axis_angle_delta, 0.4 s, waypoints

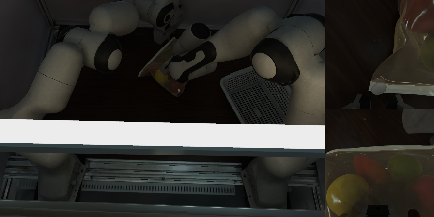R 453 -32 121, 22 27 -94, 78 -63 0, 0. L 645 -16 55, -6 -9 -99, -81 58 0, 14. Camera -298 19 1150, 45 -1 -89, 3 -100 2

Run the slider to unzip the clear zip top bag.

right position: -0.6 -1.9 4.1; rotation: -0.57 0.45 0.69 0.6
left position: 0.0 0.2 0.2; rotation: -0.29 0.34 -0.90 0.2; gripper: 0.0
